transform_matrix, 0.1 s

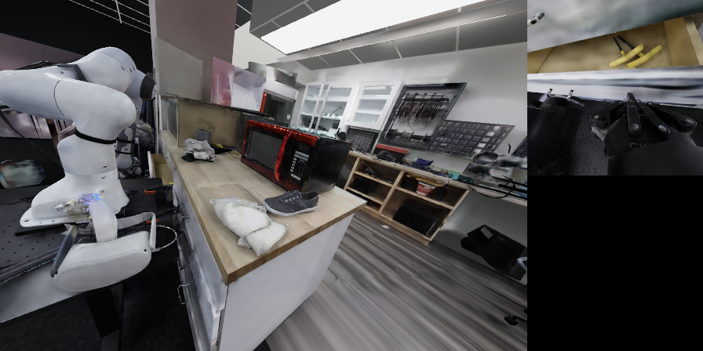R 473 -137 -253, 30 -68 -67, -94 -11 -31, 0. Camera -663 -128 317, 69 -62 -36, -60 -78 19
matrix: -0.136 -0.944 0.301 0.473 -0.726 -0.112 -0.679 -0.137 0.674 -0.311 -0.670 -0.253; gripper: 0.000

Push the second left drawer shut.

matrix: -0.150 -0.946 0.289 0.473 -0.684 -0.112 -0.721 -0.214 0.714 -0.306 -0.630 -0.243
